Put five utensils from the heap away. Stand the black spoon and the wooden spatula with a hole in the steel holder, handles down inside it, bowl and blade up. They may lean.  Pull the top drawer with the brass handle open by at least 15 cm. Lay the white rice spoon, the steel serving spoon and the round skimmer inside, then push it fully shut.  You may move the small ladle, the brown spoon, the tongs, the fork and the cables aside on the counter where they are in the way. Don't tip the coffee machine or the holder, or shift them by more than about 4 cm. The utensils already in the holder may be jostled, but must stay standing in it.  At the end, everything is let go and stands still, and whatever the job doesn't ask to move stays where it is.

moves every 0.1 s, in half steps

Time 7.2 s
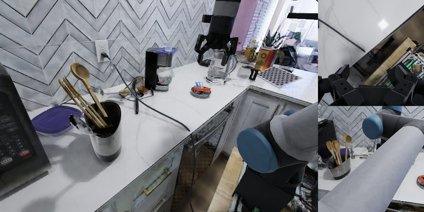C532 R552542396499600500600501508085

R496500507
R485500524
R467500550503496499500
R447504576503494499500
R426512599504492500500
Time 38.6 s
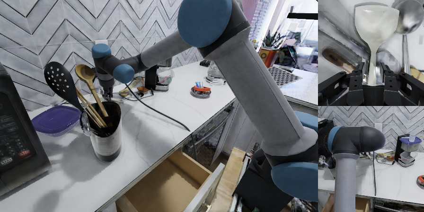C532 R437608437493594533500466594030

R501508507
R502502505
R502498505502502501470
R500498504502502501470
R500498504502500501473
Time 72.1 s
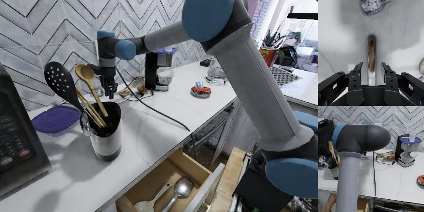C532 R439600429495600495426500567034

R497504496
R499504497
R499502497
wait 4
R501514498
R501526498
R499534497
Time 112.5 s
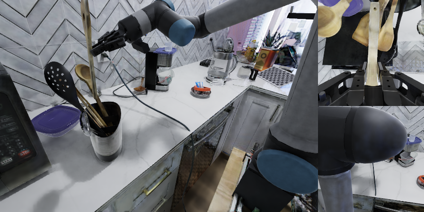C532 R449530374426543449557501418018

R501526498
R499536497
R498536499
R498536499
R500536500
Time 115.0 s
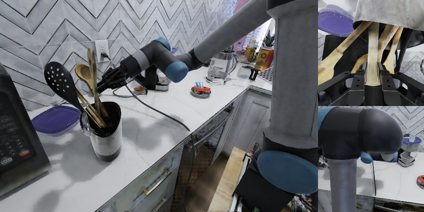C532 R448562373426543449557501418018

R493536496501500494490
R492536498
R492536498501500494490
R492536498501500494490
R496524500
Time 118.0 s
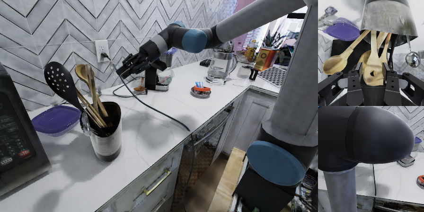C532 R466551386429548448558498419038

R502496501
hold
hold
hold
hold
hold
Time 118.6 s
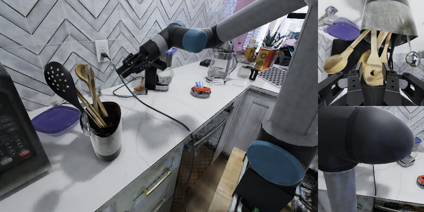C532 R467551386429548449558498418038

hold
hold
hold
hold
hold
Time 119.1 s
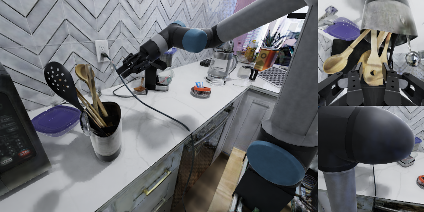C532 R467551386429548449558498418038

hold
hold
hold
hold
hold
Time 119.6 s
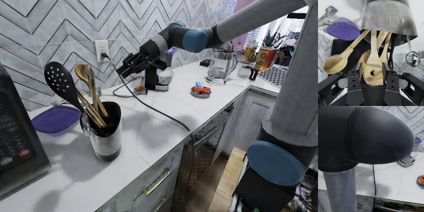C532 R467551386429548449558498418038

done
